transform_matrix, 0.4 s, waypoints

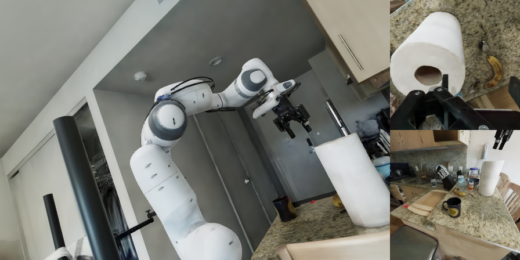R 536 16 348, 20 0 -98, 1 100 0, 74. Camera -198 -590 347, 45 87 20, 85 -35 -39
matrix: -0.979 0.013 0.202 0.536 0.013 1.000 0.001 0.016 -0.202 0.003 -0.979 0.348; gripper: 0.074

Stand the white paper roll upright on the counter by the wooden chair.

matrix: -0.980 0.000 0.201 0.566 0.001 1.000 0.001 -0.001 -0.201 0.001 -0.980 0.355
